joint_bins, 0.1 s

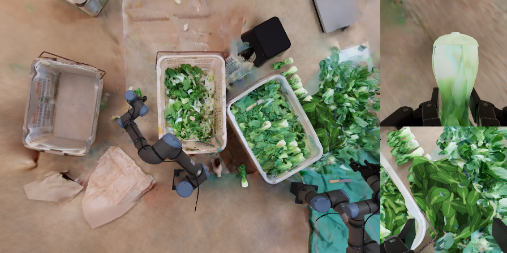R joints -71 -54 -112 -76 82 15, 376 -543 619, 50 1 -87, 1 -100 -1, 88. L joints -43 -141 -81 -59 90 -164, 553 893 86, -13 -14 -98, -51 86 -5, 36. Camera 565 617 2193, -7 -6 -100, 13 -99 5

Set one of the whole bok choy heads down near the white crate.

128 128 128 128 128 128 255 128 127 127 129 128 128 103
